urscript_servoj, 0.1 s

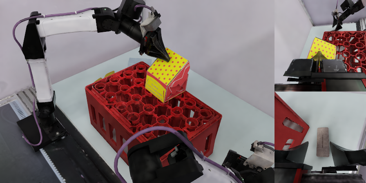R joints -30 87 41 2 -50 -26, 350 -366 103, 78 44 -45, 41 -90 -16, 85. L joints -29 95 96 -25 40 33, 367 0 351, 32 -90 -30, -93 -23 -29, 0. Camera -179 -491 817, 49 58 -65, 77 -64 1
servoj([-0.5239, 1.5140, 0.7097, 0.0267, -0.8705, -0.4569]) # right
rq_move(5) # right
servoj([-0.5048, 1.6522, 1.6701, -0.4288, 0.6935, 0.5731]) # left
rq_move(255) # left

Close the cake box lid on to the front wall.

servoj([-0.5014, 1.5523, 0.5623, 0.3873, -0.8180, -0.4358]) # right
rq_move(1) # right
servoj([-0.4876, 1.6809, 1.6738, -0.3660, 0.6875, 0.4501]) # left
